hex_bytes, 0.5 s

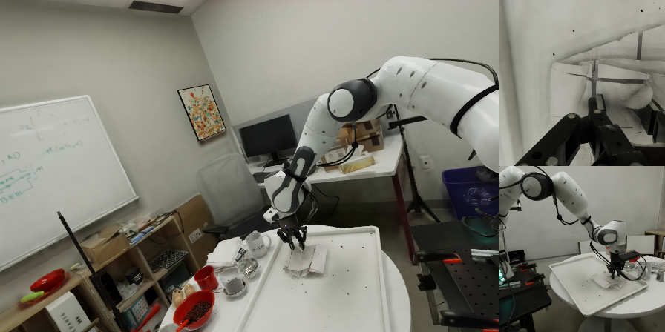R -2 601 925, -1 100 -2, 91 0 -41, 37. Camera 653, -8 21 98, 94 34 0

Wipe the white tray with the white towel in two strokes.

1B494B7E58008147F9FEC
